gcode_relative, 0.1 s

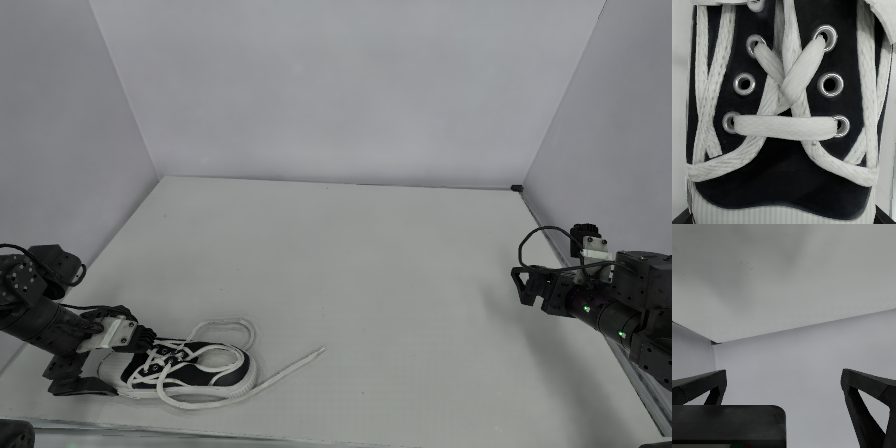R 307 -361 134, 88 12 -46, -2 98 21, 93. L 178 359 43, 6 -38 -92, -100 -1 -7, 83. Camera -89 3 594, 75 1 -66, 2 -100 1

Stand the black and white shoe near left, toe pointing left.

T2 G91 G1 X0.3 Y-0.1 Z-0.3 A0.0 B0.0 C0.0 S43.0
